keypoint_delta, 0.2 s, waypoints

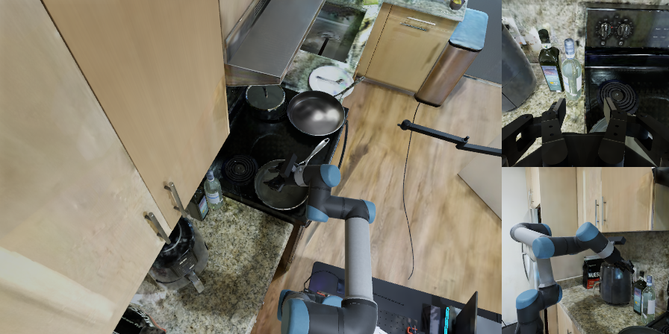R 74 1204 661, -68 65 34, 42 -4 91, 47. Camera 1603, 0 86 50, 100 0 0

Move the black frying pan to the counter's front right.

R559550600525524450488523452
